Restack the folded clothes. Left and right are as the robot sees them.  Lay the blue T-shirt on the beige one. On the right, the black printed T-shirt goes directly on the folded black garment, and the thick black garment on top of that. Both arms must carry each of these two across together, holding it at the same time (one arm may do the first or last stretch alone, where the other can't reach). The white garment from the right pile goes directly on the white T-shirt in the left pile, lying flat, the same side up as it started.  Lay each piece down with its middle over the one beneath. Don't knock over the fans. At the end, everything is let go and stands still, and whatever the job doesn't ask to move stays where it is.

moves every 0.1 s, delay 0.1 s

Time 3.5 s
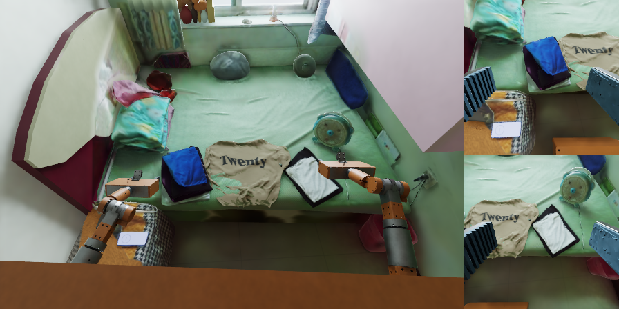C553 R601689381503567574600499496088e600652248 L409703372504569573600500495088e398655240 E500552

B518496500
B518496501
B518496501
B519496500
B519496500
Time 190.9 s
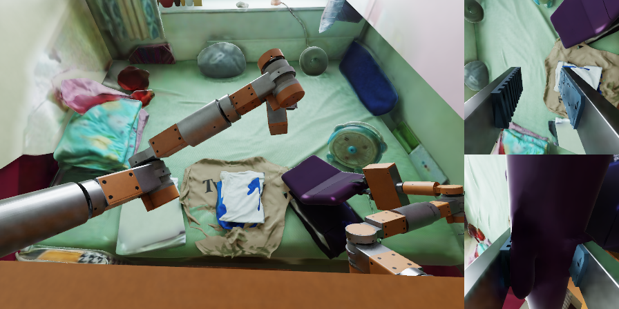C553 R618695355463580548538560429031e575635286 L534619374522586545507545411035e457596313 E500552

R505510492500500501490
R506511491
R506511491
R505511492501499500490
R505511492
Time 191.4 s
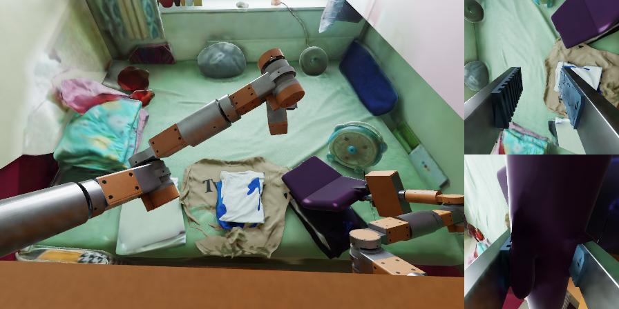C553 R621700351462579548537561430031e578637284 L534619374522586545507545411035e457596313 E500552

R506511491501500501490
R505509493
R505509493
R505510493501499501490
R505511492
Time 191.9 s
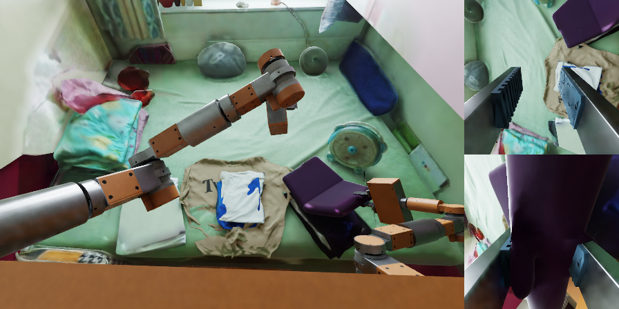C553 R623704348460577549537563431031e580639281 L534619374522586545507545411035e457596313 E500552

R506512492
R505512492500500501490
R506511492
R506511492501500501490
R504509494
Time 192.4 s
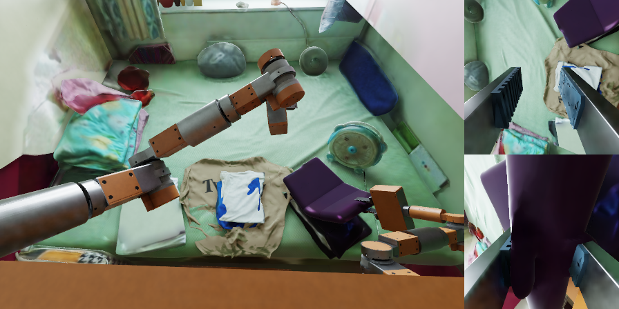C553 R626710344459576550535564432031e584641279 L534619374522586545507545411035e457596313 E500552

R504509494500499501490
R505511493500499502490
R506512492
R505512492501500501490
R505511492
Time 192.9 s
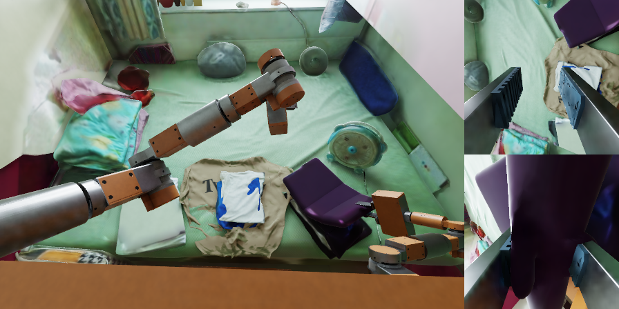C553 R628715341457574551534566433031e589642277 L534619374522586545507545411035e457596313 E500552

R506512492501499501490
R506512493501499502490
R505509494
R504509494
R504511493501500501490
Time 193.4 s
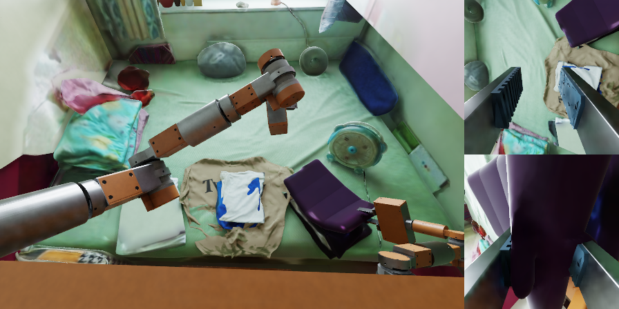C553 R630721337455573552532567433031e595644274 L534619374522586545507545411035e457596313 E500552

R504512493502500502490
R505512493
R505512493501499501490
R504511493
R504510494501499501490
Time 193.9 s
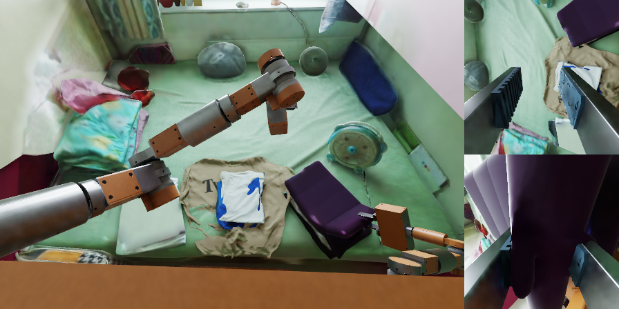C553 R632727335453570553530569435031e599644271 L534619374522586545507545411035e457596313 E500552

R504509495
R504508495502500501490
R502507496503500501490
R502507496503499501490
R502507496
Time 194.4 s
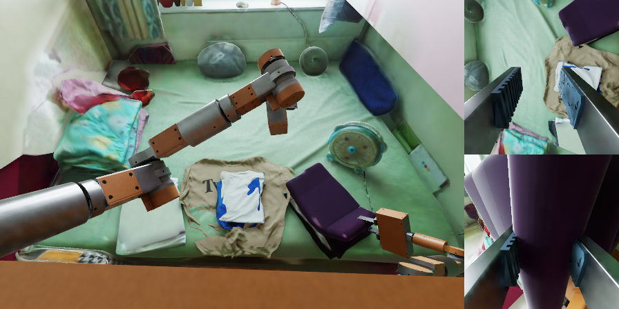C553 R633731333451566556527573438031e605645268 L534619374522586545507545411035e457596313 E500552

R503506496502499500490
R502505497503499500490
R502505497
R501505497502499500490
R501504497
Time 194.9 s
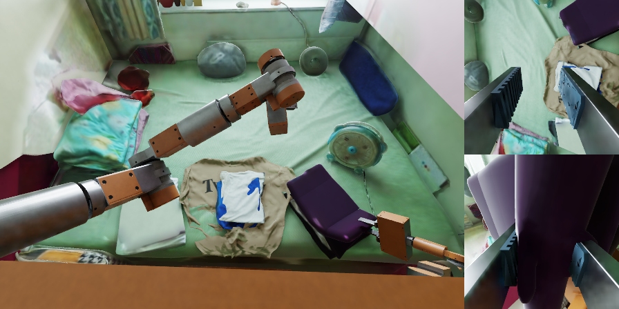C553 R634733332450564558525575439030e608645266 L534619374522586545507545411035e457596313 E500552

R501504497502499500490
R501504497
R501504497502498500490
R501502498
R501502498504499500490
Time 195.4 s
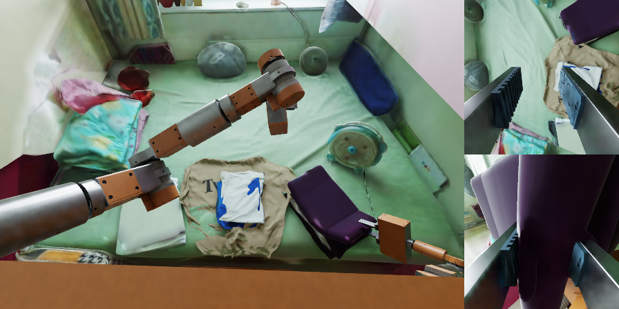C553 R635734332449561560524578442030e614645263 L534619374522586545507545411035e457596313 E500552

R501503498507499501490
R501504497507499502490
R502504497507499502490
R502503497506499501490
R501502497506499501490
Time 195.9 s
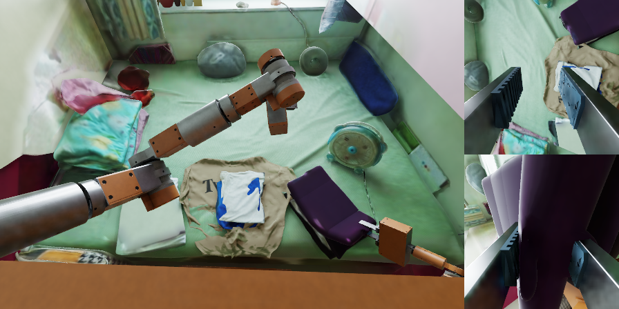C553 R635736331447552566520584450030e623644257 L534619374522586545507545411035e457596313 E500552

R501501497506499501490
R502501497504499500490
R502500498e513496491
R502499499
hold
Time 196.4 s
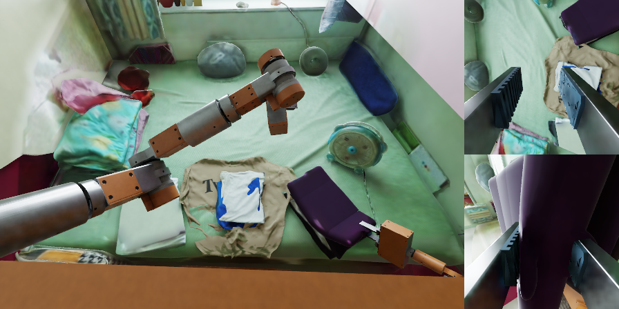C553 R636736330446548569519587454030e632642251 L534619374522586545507545411035e457596313 E500552

hold
hold
hold
R500501499501500500514
Re507498495
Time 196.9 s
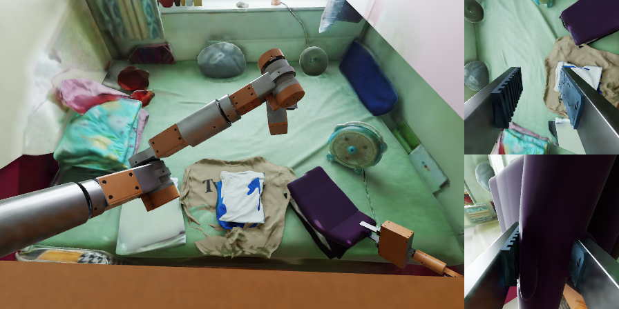C553 R636736330446548569521587456032e630643252 L534619374522586545507545411035e457596313 E500552

R502497496499500501514
R505493494
R510485488
R510478485
R513468484
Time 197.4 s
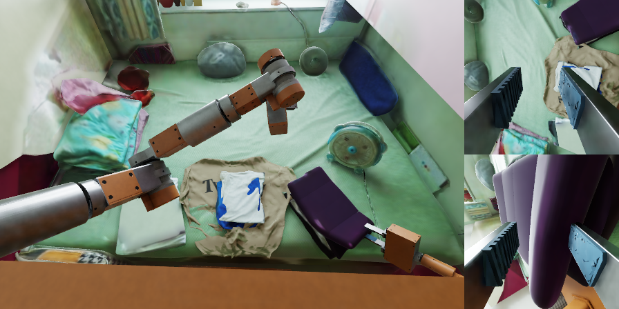C553 R640728323445549567522587455046e621645256 L534619374522586545507545411035e457596313 E500552

R513461484
R512459485
R512458486
R510471489
R507483492
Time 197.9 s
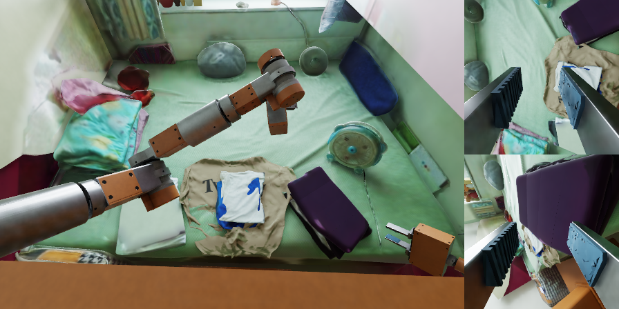C553 R645707317445549568522587456046e612647259 L534619374522586545507545411035e457596313 E500552

R504494495
R503502498
R502505498
R502505498
R501503498
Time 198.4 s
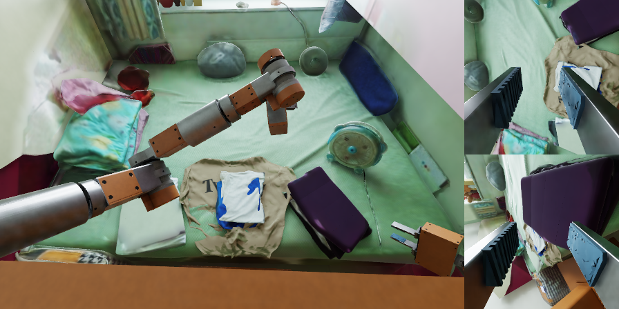C553 R645705317445549568522587455046e612647260 L534619374522586545507545411035e457597312 E500552

hold
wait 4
L498509502500498500500e499505498
L492536507500495501500e495519493
L483573510500492504500e491536485
L473607507500490506500e487550475
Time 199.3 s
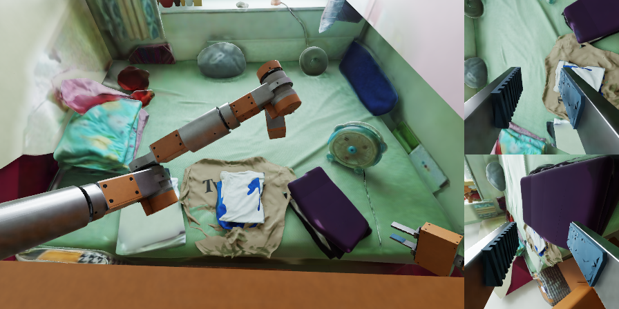C553 R645705317445549568521587455046e612647260 L530640378516586549514547413035e453608306 E500552

L467630494501491508500e483559465
L464643475501495509500e481562456
L465644456501499510500e481560448
L467641435499504510500e482554442
L473626421498508508500e482546442
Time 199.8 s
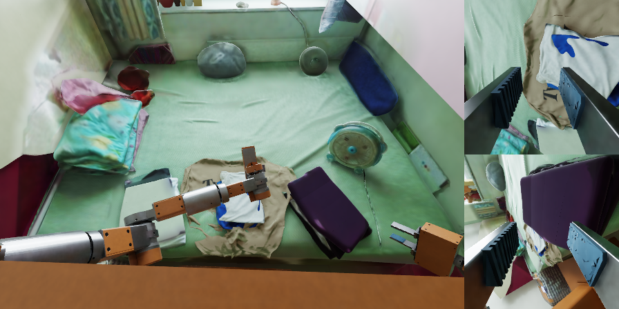C553 R645705317445549568521587455046e612647260 L514705364501585552511552415035e445632288 E500552

L479604419497509506500e485536447
L486577429497509505500e490524457
L492545453498506503500e494513474
L496517481e497505490
L499503497
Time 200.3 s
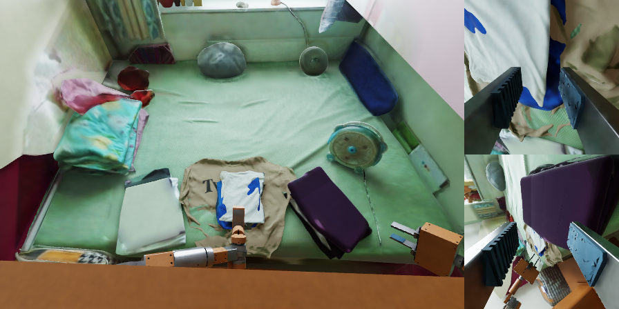C553 R645705317445549568521587455046e612647260 L505740335501587549497549413035e439646268 E500552

hold
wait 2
L500501501
L500502502
L500502502
L500502502e509502487
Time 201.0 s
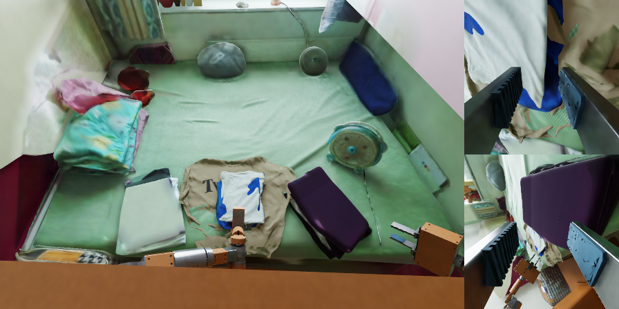C553 R645705317445549568521587455046e612647260 L505741336501587549496549413035e440646268 E500552

L500503502e511502484
L500504501
L500503502
L499503503
L500502502e510500489
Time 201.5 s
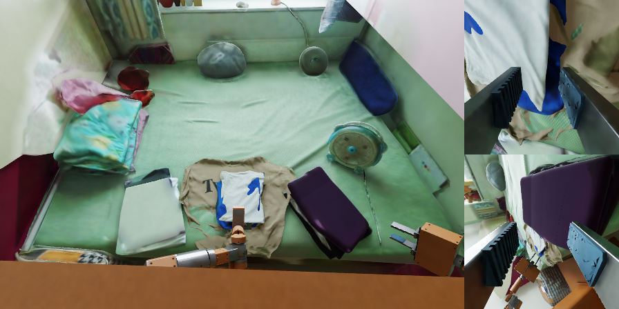C553 R645705317445549568521587455046e612647260 L505742338501587550497550413035e443646264 E500552

L501501501e511500487
L500503499
L500503502
L500503503
L500503502
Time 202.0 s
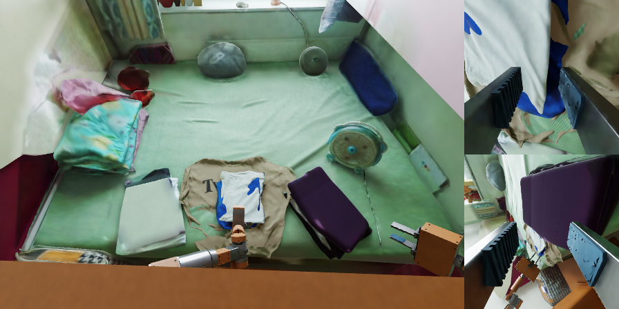C553 R645705317445549568521587455046e612647260 L505743338501587549496549413035e445645262 E500552

L500501502e506498497
L500502501e506498497
L501504500
L501503502
L500502502
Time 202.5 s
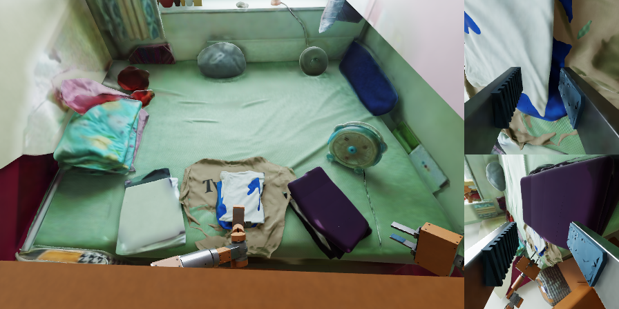C553 R645705317445549568521587455046e612647260 L506745339501587549496549413035e447644263 E500552

L500502502
L500502501
L500502502
L500503502
L500503502
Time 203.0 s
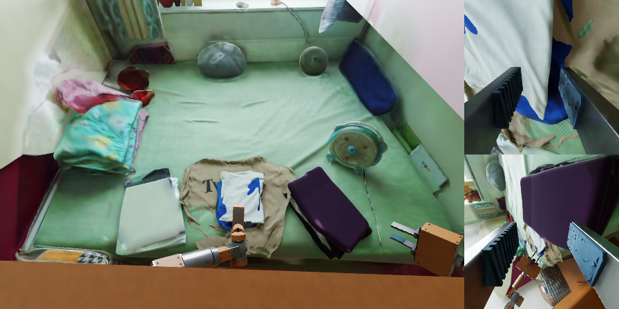C553 R645705317445549568521587455046e612647260 L506746340501587549497549413035e448644264 E500552

L501503502
L501503502
hold
L500501501
L500503502
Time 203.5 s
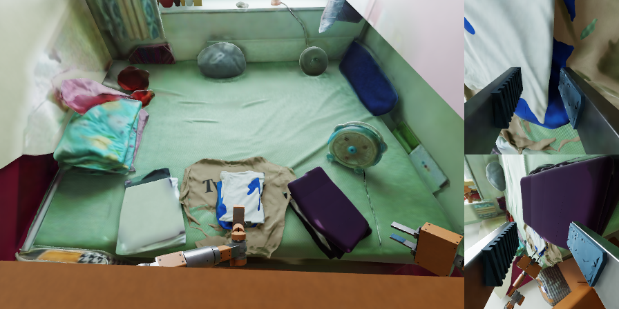C553 R645705317445549568521587455046e612647260 L506747340501587549496549413035e449642266 E500552

L500503502
L500503502
L500503502
hold
L500501501
